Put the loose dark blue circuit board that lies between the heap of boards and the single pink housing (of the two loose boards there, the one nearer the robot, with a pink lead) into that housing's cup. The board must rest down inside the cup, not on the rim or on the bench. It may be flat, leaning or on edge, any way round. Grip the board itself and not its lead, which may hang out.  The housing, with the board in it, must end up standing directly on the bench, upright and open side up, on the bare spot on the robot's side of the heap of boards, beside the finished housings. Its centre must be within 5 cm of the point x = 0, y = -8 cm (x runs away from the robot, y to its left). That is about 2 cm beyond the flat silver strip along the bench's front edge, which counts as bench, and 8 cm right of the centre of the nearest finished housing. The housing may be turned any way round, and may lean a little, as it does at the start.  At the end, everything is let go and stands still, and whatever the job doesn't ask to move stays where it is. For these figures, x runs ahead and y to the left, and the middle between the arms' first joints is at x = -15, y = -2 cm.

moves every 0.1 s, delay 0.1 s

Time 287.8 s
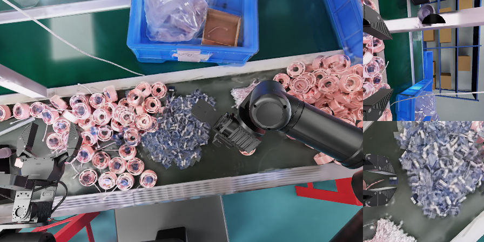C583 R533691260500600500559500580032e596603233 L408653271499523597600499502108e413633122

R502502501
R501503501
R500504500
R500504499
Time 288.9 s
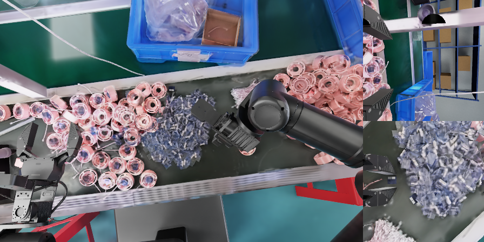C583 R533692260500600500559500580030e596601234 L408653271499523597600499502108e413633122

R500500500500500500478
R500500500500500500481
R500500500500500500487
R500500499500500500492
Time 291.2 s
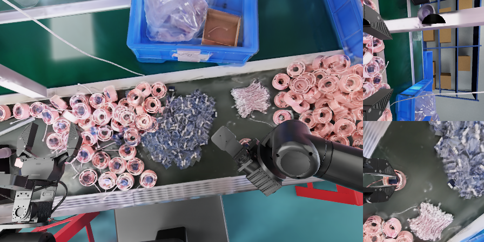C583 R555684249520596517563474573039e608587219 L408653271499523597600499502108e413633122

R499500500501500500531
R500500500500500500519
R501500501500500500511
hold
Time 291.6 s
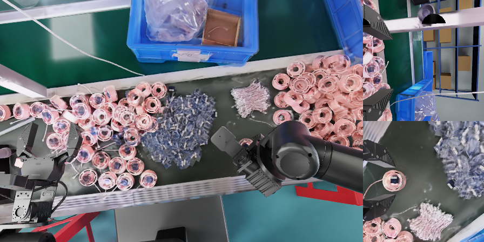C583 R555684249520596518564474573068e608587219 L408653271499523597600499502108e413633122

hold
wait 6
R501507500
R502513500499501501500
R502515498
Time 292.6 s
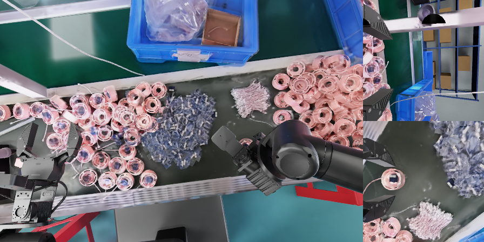C583 R556686250519596518564474572069e608587219 L408653271499523597600499502108e413633122

R502512499
R500507498499500500474
R499503498499500500474
R499502498500500500479
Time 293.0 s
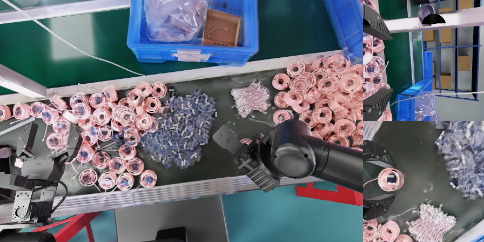C583 R557689250519597517564474572055e608588219 L408653271499523597600499502108e413633122

R499502498500500500489
R499501498499500500489
R499501498499500500489
R499502498
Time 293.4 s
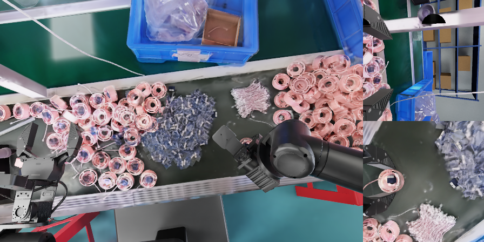C583 R557689250520596518564474572055e608588219 L408653271499523597600499502108e413633122

R499501499
R499501499
R499501498
R499501499
R499501499
R499501498
R499501498
R496485497
R493469496
R473471493501506501490
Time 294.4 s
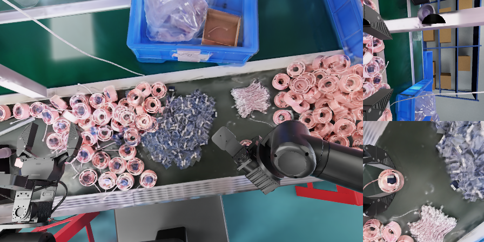C583 R555683248520597516564475573055e606590221 L408653271499523597600499502108e413633122

R453481486502512500490
R439494475500513501490
R436500471498513502490
R438498474500513500490e441480585
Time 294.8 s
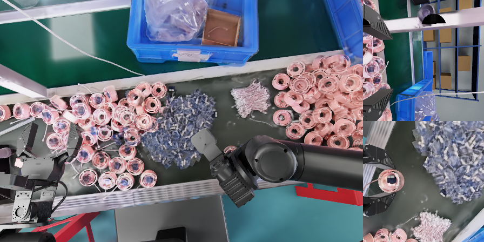C583 R535679240521597512577476559055e596594233 L408653271499523597600499502108e413633122

R437497475501514498490e419475593
R438496475501514497490e399478586
R438497474502514496490e389486569
R441503476502513497490e395500545
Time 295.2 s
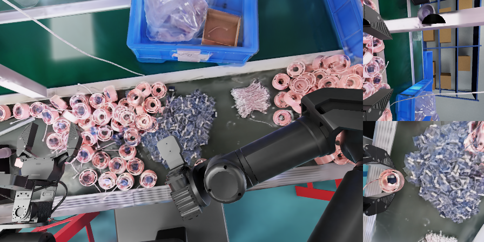C583 R511678229523597507588476540055e569591257 L408653271499523597600499502108e413633122

R445508477501512499490e410511522
R466518485500506500490
R482526492
R496522497e480501501
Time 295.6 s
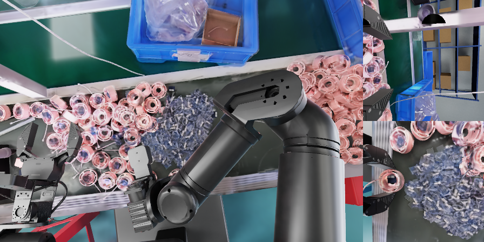C583 R495685223524597506592475531055e542593265 L408653271499523597600499502108e413633122

R500515498e482491503
R502506503
R502501502
hold
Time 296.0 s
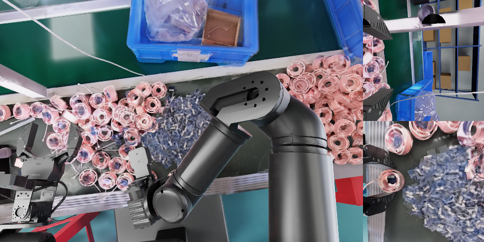C583 R495689222525597505592475531055e538593265 L408653271499523597600499502108e413633122

hold
hold
R501500500500500499514
R500500500500500499512
R500500500500500500510
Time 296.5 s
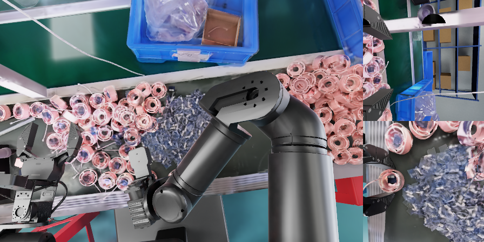C583 R495689222525597505592474531062e537593265 L408653271499523597600499502108e413633122

R500500500500500500505
hold
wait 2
R497482500
R495465500
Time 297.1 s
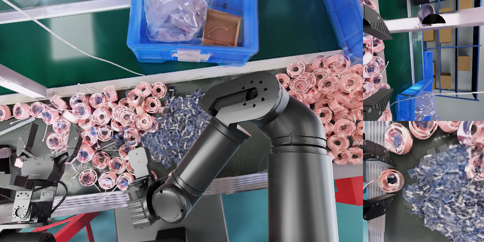C583 R496686222527596505591473531065e538591266 L408653271499523597600499502108e413633122

R495460503
R501463505e506464504
R502478504e502472503
R499491505
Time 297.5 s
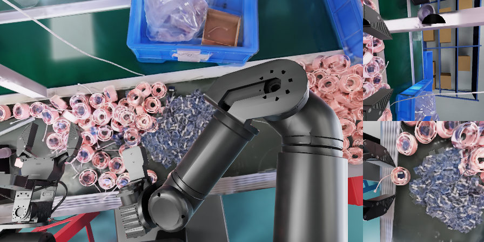C583 R496674222526596505591474531065e539584267 L408653271499523597600499502108e413633122

hold
hold
hold
hold
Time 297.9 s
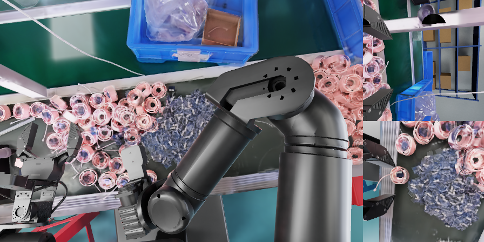C583 R495673223526597505591474531065e538581267 L408653271499523597600499502108e413633122

hold
hold
hold
hold
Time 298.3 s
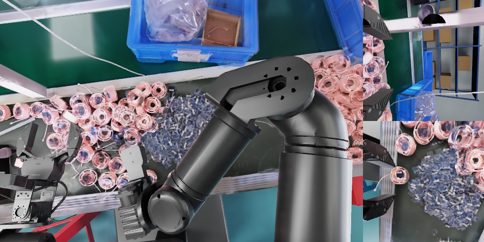C583 R495673223526597505591474531065e538581267 L408653271499523597600499502108e413633122

hold
hold
hold
hold
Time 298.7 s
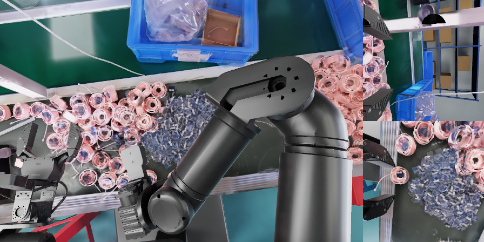C583 R495673223525597505591474531065e538581267 L408653271499523597600499502108e413633122

done
